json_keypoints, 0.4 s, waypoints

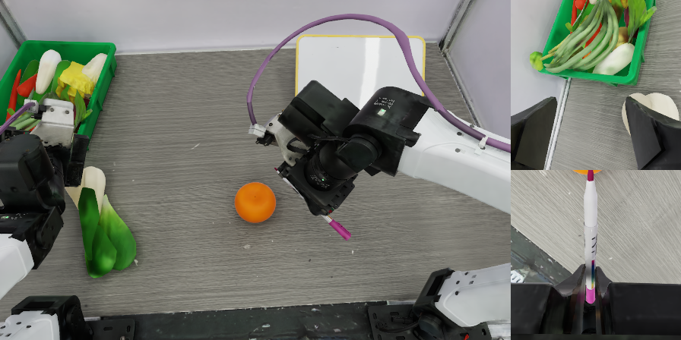R 168 -112 164, 24 24 -94, 73 -68 1, 9. L 301 374 155, 89 36 -29, 18 -85 -49, 72. Camera -120 -3 723, 54 -2 -84, -5 -100 -1
{"right": {"points": [139.7, -141.5, 276.7, 157.5, -102.5, 163.7, 178.6, -122.2, 163.9]}, "left": {"points": [194.4, 330.7, 189.6, 309.3, 334.6, 132.1, 292.5, 412.8, 177.1]}}

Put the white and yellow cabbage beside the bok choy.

{"right": {"points": [153.7, -145.8, 278.4, 196.5, -99.7, 175.7, 205.1, -117.6, 173.2]}, "left": {"points": [230.1, 350.9, 226.8, 339.6, 331.2, 156.2, 324.6, 434.1, 188.1]}}
